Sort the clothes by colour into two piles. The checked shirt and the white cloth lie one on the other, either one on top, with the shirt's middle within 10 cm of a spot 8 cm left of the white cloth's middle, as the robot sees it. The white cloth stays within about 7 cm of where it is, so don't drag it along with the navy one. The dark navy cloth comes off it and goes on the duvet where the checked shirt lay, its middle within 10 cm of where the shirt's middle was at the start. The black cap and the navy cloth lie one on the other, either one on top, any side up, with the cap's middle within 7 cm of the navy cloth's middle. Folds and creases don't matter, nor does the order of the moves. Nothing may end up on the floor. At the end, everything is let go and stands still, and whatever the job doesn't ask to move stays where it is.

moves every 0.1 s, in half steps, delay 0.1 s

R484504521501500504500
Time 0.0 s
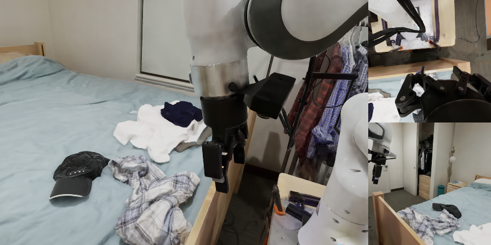C525 R531571341526597494451508413089e627467342

R469510545501502507500
R453516567501502510500
R445520583503502511500
R442522589503502511500
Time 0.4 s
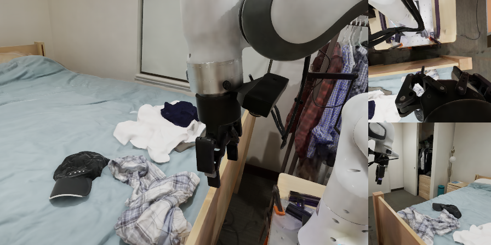C525 R526572348521598495449507414089e624466342

R455516568501500507500
R455514565501500507500
R446512568501500510500
R438510579503500511500
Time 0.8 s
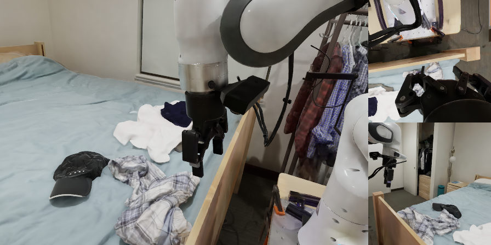C525 R520576358516599496448505415089e619465343

R448506567503500508500
R446510568503500508500
R442514572501500510500
R436516581503500511500
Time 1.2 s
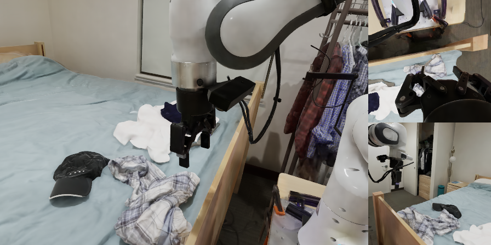C525 R513578367510599498446504416089e613464345

R449514568503500508500
R448520569503500508500
R443524571501500510500
R439530578503500511500
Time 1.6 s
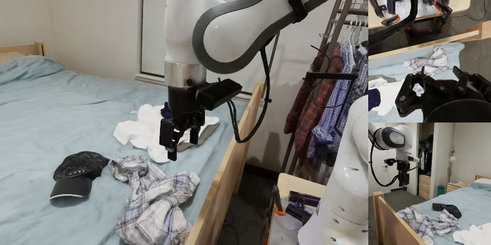C525 R506581377505600499444502417089e607463348

R451524567503500508500
R451532567
R448538567
R442544575501498504500
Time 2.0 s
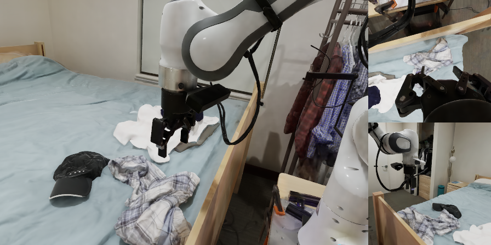C525 R500586385501600500443500418089e599463353

R451538564
R452544562
R455544559
R455544557
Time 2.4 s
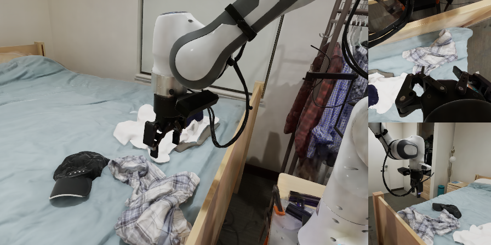C525 R495592393500600500443500418089e590464358

R458540554
R463532545
R469526540
R473522535
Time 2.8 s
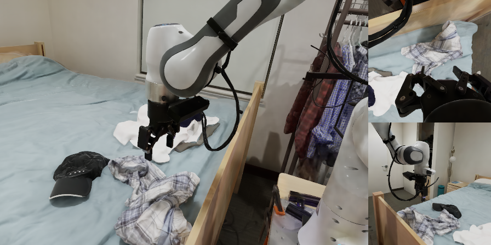C525 R491598398500600499443499418089e583466363

R477518531
R479514530
R480512528
R482512527
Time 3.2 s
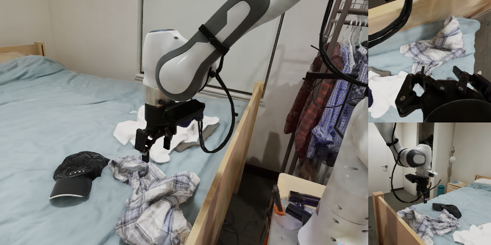C525 R489601400500600499443499418089e579467365

R482512527
R483510525
R486506523
R489502520
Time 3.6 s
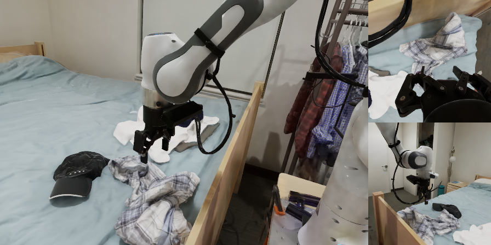C525 R488603401500600499443499418089e577468366

R490498518
R492496517
R492496514
R494500508
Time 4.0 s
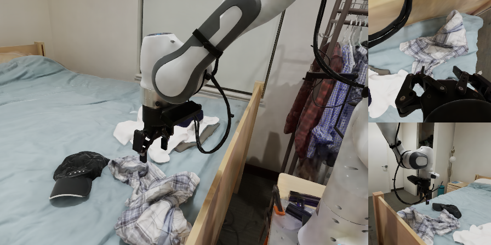C525 R487603403500600500444500417089e576468367

R497500503
R500502500
hold
hold
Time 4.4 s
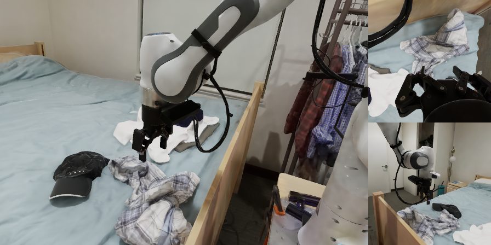C525 R487603404500600500444500417089e575469368

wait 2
R493520499
R484540499
R476566499
R467586496499500499500
R466586494
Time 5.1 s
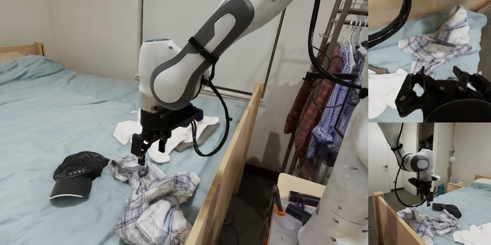C525 R485610404499600500445500416089e571471370

R463588494
R463588494
R472562494
R479556496
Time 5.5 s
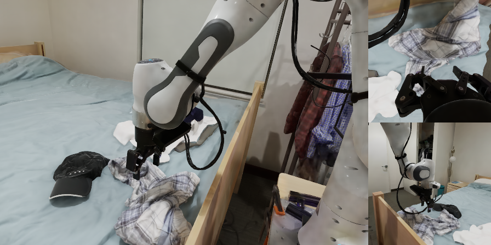C525 R481622404500600499447499415089e562477375

R483550497501506499500
R486534497501506499500
R489536497501506499500
R492534497501506499500
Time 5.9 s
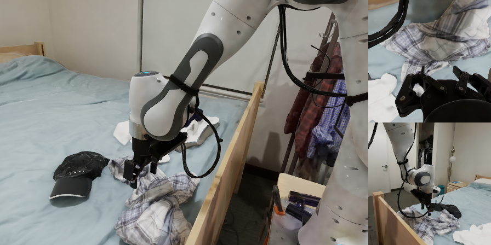C525 R480629404500600499447499415089e557481377

R493534496503506500500
R494526497503506500500
R493524496503506500500
R494520497501506499500
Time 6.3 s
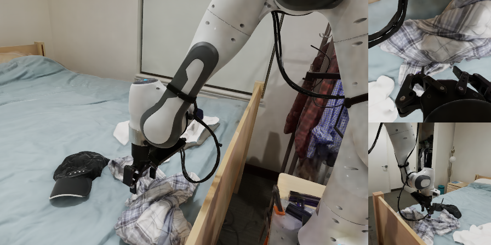C525 R479633404500600499447499415089e555484378

R494518497501506499500
R494518497501506499500
R494520497503506500500
R496518496503506500500
